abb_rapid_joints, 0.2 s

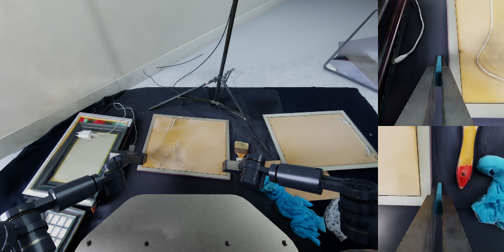R joints 135 -84 -8 51 43 -47 -106, 513 -242 33, 24 2 -97, -10 -99 -5, 0. L joints -102 -92 139 -46 33 33 -67, 615 277 37, 59 -4 -81, -10 -99 -3, 0. Torso joints 36. Base. Camera 152 -1 921, 59 -1 -81, 0 -100 1
T_ROB_R: MoveAbsJ [135.0,-84.0,-7.9,50.9,42.5,-47.4,-105.9], vmax, fine, tool0;
T_ROB_R: g_MoveTo 0.0;
T_ROB_L: MoveAbsJ [-102.5,-91.7,138.5,-45.6,32.6,33.2,-67.5], vmax, fine, tool0;
T_ROB_L: g_MoveTo 0.0;
Set_torso [35.7];
Set_base [0.0,0.0,0.0];

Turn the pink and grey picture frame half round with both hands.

T_ROB_R: MoveAbsJ [134.8,-84.2,-8.1,50.3,42.6,-46.9,-105.9], vmax, fine, tool0;
T_ROB_L: MoveAbsJ [-102.6,-92.1,138.2,-44.3,33.4,32.4,-68.1], vmax, fine, tool0;
